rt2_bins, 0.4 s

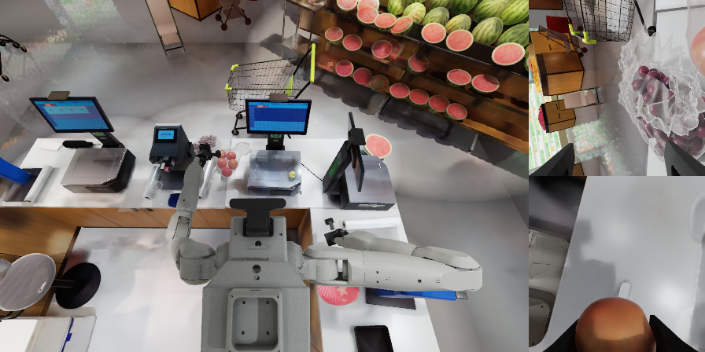R 202 -395 176, 26 -1 -97, 29 -95 9, 43. L 804 365 218, 88 -9 -46, -46 2 -89, 59. Camera -111 -24 1471, 48 1 -88, 0 -100 -1

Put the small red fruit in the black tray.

0 85 112 122 119 139 119 165 128 128 128 128 128 128 86
